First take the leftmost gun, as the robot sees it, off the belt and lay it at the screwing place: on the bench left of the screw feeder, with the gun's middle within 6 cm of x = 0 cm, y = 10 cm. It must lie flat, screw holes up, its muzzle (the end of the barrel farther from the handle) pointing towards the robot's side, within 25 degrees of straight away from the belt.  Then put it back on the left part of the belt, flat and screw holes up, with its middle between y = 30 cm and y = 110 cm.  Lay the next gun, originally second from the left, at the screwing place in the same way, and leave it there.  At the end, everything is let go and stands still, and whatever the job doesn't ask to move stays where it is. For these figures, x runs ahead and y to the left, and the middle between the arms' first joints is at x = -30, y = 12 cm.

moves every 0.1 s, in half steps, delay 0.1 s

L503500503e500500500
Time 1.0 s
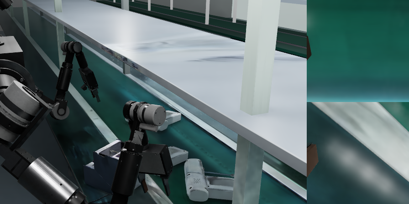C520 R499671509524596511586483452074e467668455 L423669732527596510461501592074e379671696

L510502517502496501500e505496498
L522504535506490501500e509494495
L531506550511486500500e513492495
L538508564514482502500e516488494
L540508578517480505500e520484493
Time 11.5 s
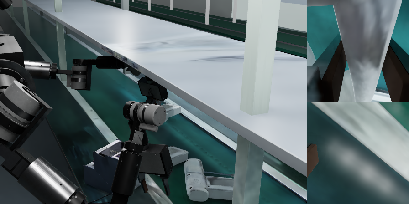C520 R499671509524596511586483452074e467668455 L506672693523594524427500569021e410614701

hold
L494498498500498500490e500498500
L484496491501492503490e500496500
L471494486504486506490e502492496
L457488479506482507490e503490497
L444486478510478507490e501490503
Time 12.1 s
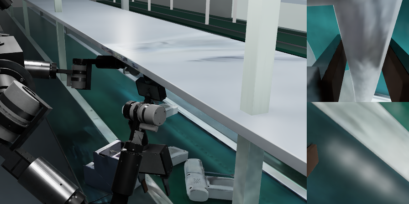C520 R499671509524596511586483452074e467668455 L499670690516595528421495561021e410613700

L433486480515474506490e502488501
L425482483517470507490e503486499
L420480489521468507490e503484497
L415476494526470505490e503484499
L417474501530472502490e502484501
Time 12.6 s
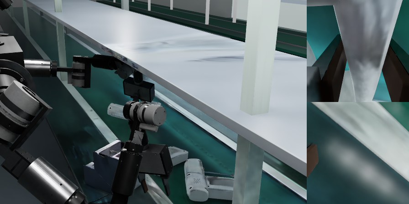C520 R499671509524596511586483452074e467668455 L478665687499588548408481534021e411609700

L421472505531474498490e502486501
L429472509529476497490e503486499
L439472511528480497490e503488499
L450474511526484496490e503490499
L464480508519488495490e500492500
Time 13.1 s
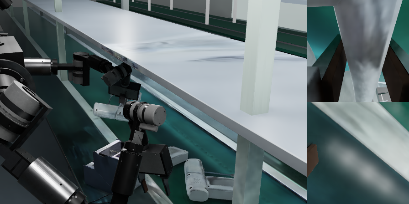C520 R499671509524596511586483452074e467668455 L459658689489572568403478507021e412606700

L479488504510494498490e500496500
L493496501e499500502
hold
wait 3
L501502494499500497490e501500498
L501508472496498494490e501496492
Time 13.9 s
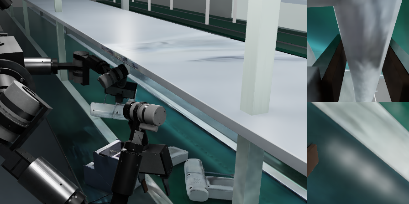C520 R499671509524596511586483452074e467668455 L457657689488569571402480504021e412605698

L498516443490498489490e506490481
L496520418485496485490e506486476
L490524398482494481490e507484468
L479526382477492482490e507482464
L466526372477488483490e508478460
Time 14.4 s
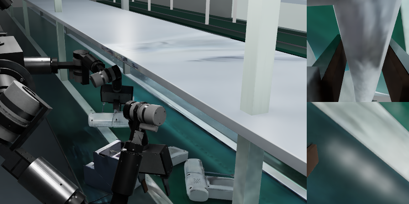C520 R499671509524596511586483452074e467668455 L454663665496581559400494500021e413602692

L455526367476486485490e506478455
L444524367476484490490e506478457
L435522377477482492490e504480456
L432518390480482496490e503482462
L432514405485482500490e502484464
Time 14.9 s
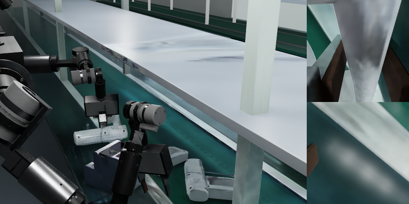C520 R499671509524596511586483452074e467668455 L438670631495592538401502483021e415597682

L439510424488486502490e500486470
L451506446491490501490e501490478
L471504470496492500490e500494489
L491502490e500496496
hold
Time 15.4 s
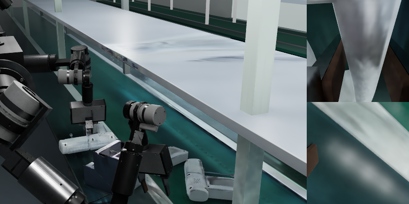C520 R499671509524596511586483452074e467668455 L428671619491594532403500474021e415595676

hold
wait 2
L500510500
L500522500
L498526499
L498524499
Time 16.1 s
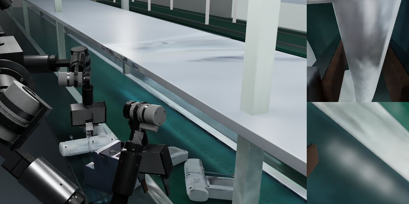C520 R499671509524596511586483452074e467668455 L428675619491594532403500474021e415596676

L500520500
L500518500
L500516500
L499510502
L499504502500500500529
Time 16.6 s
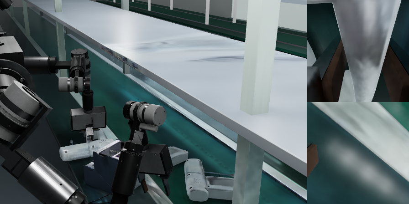C520 R499671509524596511586483452074e467668455 L428679619491594532403500474021e415599675

L500502500500500500529
L500500500500500500518
hold
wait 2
L500488500
L500476500
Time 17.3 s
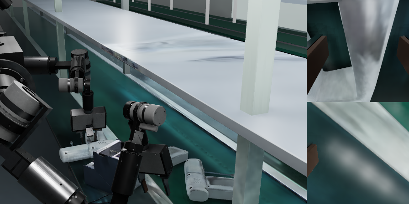C520 R499671509524596511586483452074e467668455 L428678619491594532403500474049e415598676

L501472498
L501472498
L500472500
L500484500
L500496500
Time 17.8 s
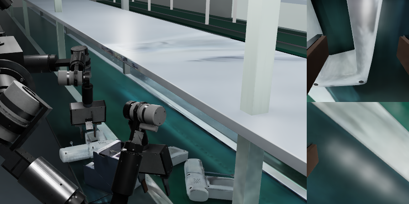C520 R499671509524596511586483452074e467668455 L428672619491594532403500474049e415595676

hold
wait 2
L500512500
L499524502
L499528502
L499528502
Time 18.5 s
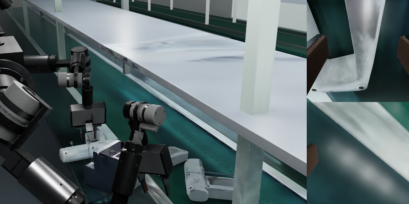C520 R499671509524596511586483452074e467668455 L428676619491594532403500474049e415597676

L497526501
L497522501
L499518502
L500510500500498500460
L500504500500498500460
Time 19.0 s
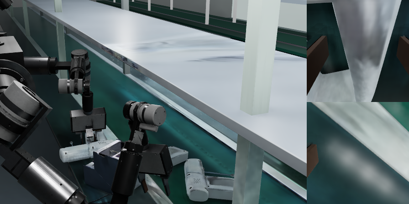C520 R499671509524596511586483452074e467668455 L428681619491594532404500474028e415599676

L500500500500500500471
L500500500500500500480
L500500500500500500480
L500500500500500500480
L500488500
L500476500
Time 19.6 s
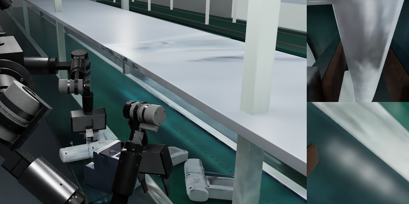C520 R499671509524596511586483452074e467668455 L428680619491594532404500473021e415599676

L500472500
L500472500
L500472500
L500472500
L501480498
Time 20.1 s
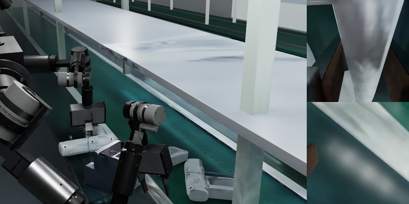C520 R499671509524596511586483452074e467668455 L427673619491594532404500473021e415596677

L503492499
L502498501
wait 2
L502498505500504500490e500502504
L507496518501516498490e499512517
L514496534501532498490e498526534
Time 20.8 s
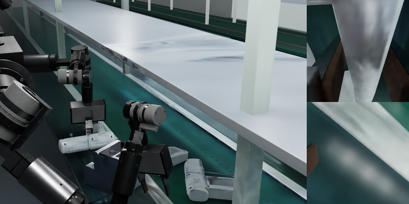C520 R499671509524596511586483452074e467668455 L429671621494594533402501479021e415597679

L519496547502542496490e497540549
L524492556502548494490e493548558
L526488561503552493490e490554563
L525484563504550491490e485558565
L523480562507546490490e481558564
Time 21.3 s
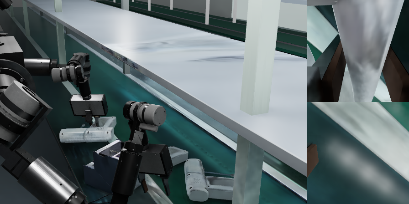C520 R499671509524596511586483452074e467668455 L435668637515593534403507525021e412608692

L520480561507540490490e480554557
L514482554506532492490e479546550
L509484541506522492490e482536536
L505490524504512495490e489522519
L501498509e496508509
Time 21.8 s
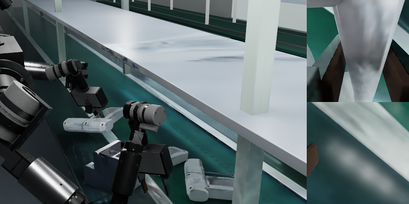C520 R499671509524596511586483452074e467668455 L439663649531589533414511550021e408618704

hold
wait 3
L504500502e498500504
L511504509499502502490e497498512
L524510519499506506490e495496522
L537514531501506509490e493494527
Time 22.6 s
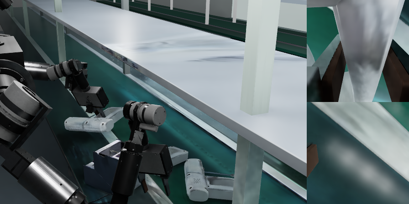C520 R499671509524596511586483452074e467668455 L442664651530590532416509553021e407618707

L547516542500506511490e490494533
L556518552499508513490e487492540
L562518564499510513490e486490544
L568516575498510510490e484488548
L570514585498510510490e481488549
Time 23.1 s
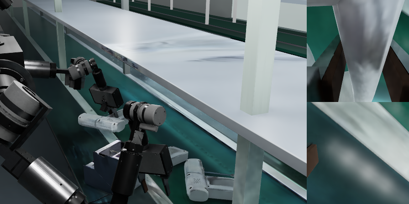C520 R499671509524596511586483452074e467668455 L457669665523593528420501560021e404616717

L571512594497510507490e479488548
L570510600496510505490e477488549
L565508606498510504490e478488547
L559504606499510502490e477488543
L550500602498508499490e479490539
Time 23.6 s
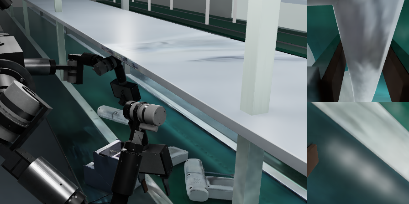C520 R499671509524596511586483452074e467668455 L475672692521595524428499569021e398613729

L540498594499506497490e479492534
L531498579501506498490e484492526
L522498560e488494517
L514498534500502500490e493496510
L505500513e498498506
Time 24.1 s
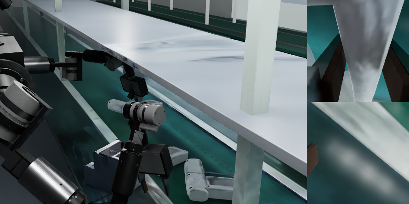C520 R499671509524596511586483452074e467668455 L483672710523595522431500572021e395612736

hold
hold
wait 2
L500512500
L500524500
L498528499
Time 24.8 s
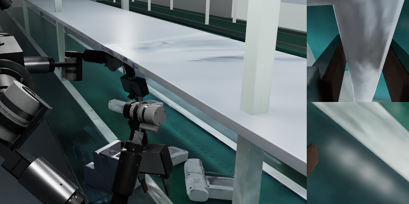C520 R499671509524596511586483452074e467668455 L483674710524595522431500573021e394612736

L498528499
L500522500
L500520500
L500520500
L499512502500500500529
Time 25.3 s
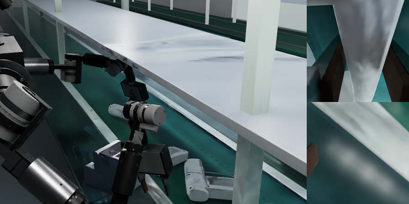C520 R499671509524596511586483452074e467668455 L483680710524595522431500573021e394615736

L499502502500500500529
L500500500500500500518
hold
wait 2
L500488500
L500476500
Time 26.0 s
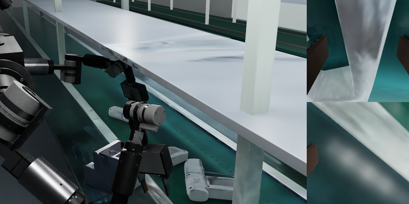C520 R499671509524596511586483452074e467668455 L483679710523595522431500573049e394615736

L500472500
L500472500
L501470498
L501470498
L502472501
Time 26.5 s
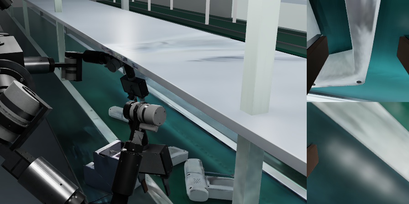C520 R499671509524596511586483452074e467668455 L483672710523595522431500572049e394612736

L502472501
L500480500
L500492500
hold
hold
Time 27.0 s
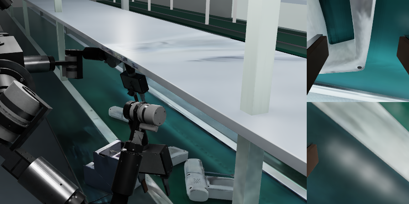C520 R499671509524596511586483452074e467668454 L483668710524595522431500573049e395609736

hold
R501502498e497500497
R500506496503500499500e491502485
R500512489506502501500e481506468
R501518483510502502500e473506451
R501520478513502501500e464506437
R498522473513504501500e455502426
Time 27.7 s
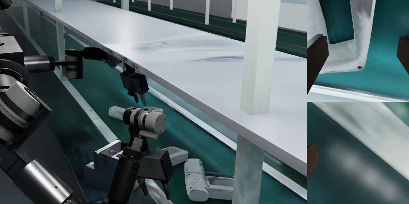C520 R500674506525595518586487451074e461668444 L483668710524595522431500573049e395609736

R496520470515506500500e448498414
R492516468519506502500e439490404
R489510465521506502500e433480397
R487502464522508501500e430468394
R484492467522508501500e429454391
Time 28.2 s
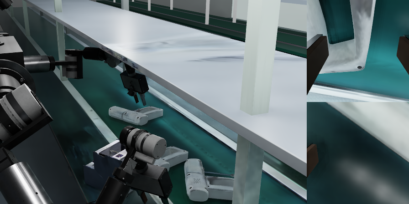C520 R498677499526590535583497445074e446663420 L483668710524595522431500573049e395609736

R482478471523508501500e431440392
R482466475525508502500e434424395
R480454481524508504500e438410401
R481444488526508505500e447398410
R483432499526508505500e456388420
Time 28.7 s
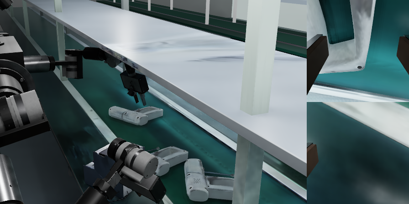C520 R494665495528579555579514440074e430643395 L483668710524595522431500573049e395609736

R485426509525508507500e470378433
R489420521525508508500e482372445
R489418530526508511500e494372458
R494418539526508511500e504374471
R497424547523506512500e516378483
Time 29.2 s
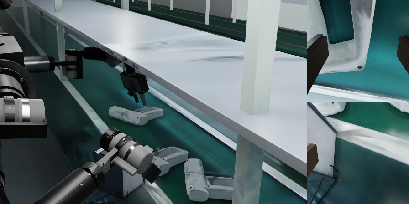C520 R491642503527564572572536441074e426612381 L483668710524595522431500573049e395609736

R499428554523506512500e528384497
R504432556522508514500e533394505
R501444559521506518500e540402513
R505450559519506517500e544416519
R507460555517506516500e544430523
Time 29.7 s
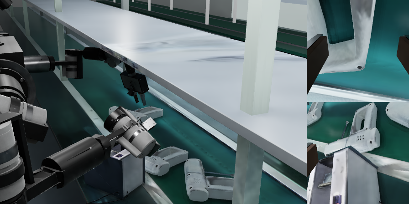C520 R492623518525550583562557447074e434585382 L483668710524595522431500573049e395609736

R507468551513506514500e540442524
R506476542510506511500e536454522
R505484535509504510500e529466519
R502490525507502509500e522476516
R503494514505502504500e511486509
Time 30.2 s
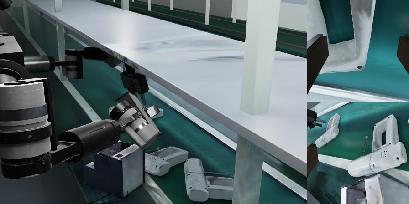C520 R494617529524543587553569451074e442573387 L483668710524595522431500573049e395609736

R502498505e505496504
hold
hold
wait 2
R499502502498500499500e504496502
R499506508495496496500e512494507
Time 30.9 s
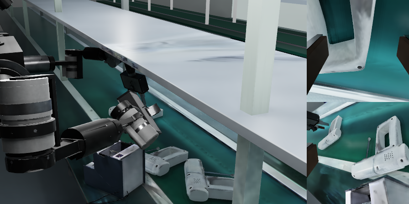C520 R494617530525543587553569451074e445572389 L483668710524595522431500573049e395609736

R498512519492492492500e526492516
R499518528490490487500e538492523
R499524537489488484500e550494530
R499528548490486483500e560500539
R497530558491484481500e568508544
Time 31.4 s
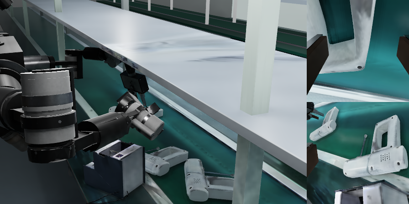C520 R494621538522547585566557451074e455572395 L483668710524595522431500573049e395609736

R497530564493482480500e575520549
R498530571496482479500e575534554
R498530575500482480500e574546556
R497526577503484482500e570560556
R500524576507488483500e561570555
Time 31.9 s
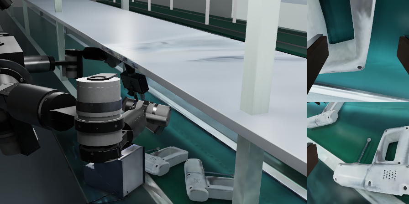C520 R494628557517545587583541462074e473581408 L483668710524595522431500573049e395609736

R503518575511490485500e552578551
R506514568513492486500e541582546
R509512556512496488500e529580539
R511510546512500492500e519572532
R510506537511502494500e513562525
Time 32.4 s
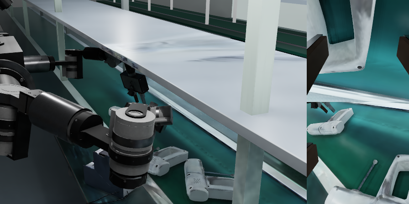C520 R496631573518533593589534471074e483599419 L483668710524595522431500573049e395609736

R509504525509502495500e507546518
R504502515e502528510
R502502505e500512504
hold
hold
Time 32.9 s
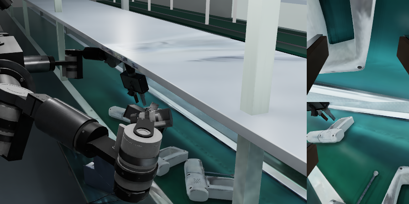C520 R497632577519529594590533471074e484608422 L483668710524595522431500573049e395609736

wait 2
R499504502e503502503
R499516508494500498500e507508514
R499532517488500497500e514518528
R502542527484500497500e521528542
R504552532480502496500e525534554
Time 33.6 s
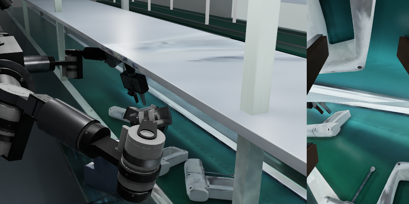C520 R498639580520537591590529468074e487612428 L483668710524595522431500573049e395609736

R505558535476504494500e524540565
R508560536476506494500e523548573
R513556536476510494500e518552580
R515554535476514496500e515556587
R516546533477516497500e510558589
